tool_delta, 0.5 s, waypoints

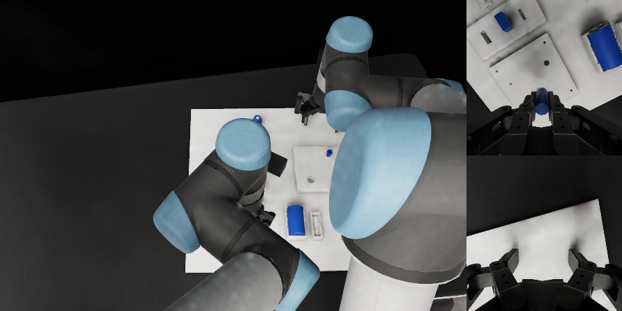R 203 882 563, 0 100 0, 96 0 -26, 65. L 13 828 313, -1 100 0, 87 0 -49, 15. Camera 900, 0 88 48, 100 0 0

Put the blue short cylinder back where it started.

R500500500500500500499 L501501496500501500485
